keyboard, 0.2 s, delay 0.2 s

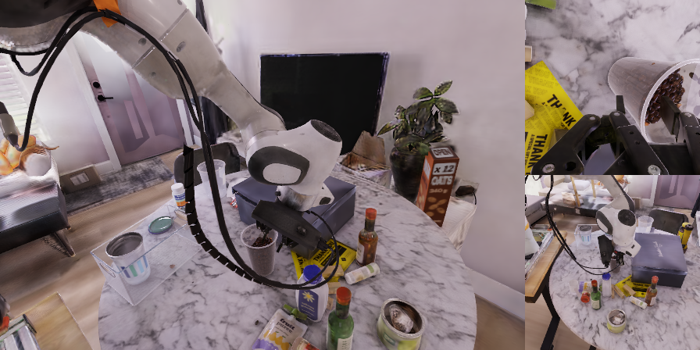R -16 475 513, -35 92 15, -84 -38 38, 42. Camera 579, -4 47 88, 100 9 0

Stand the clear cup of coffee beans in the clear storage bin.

-
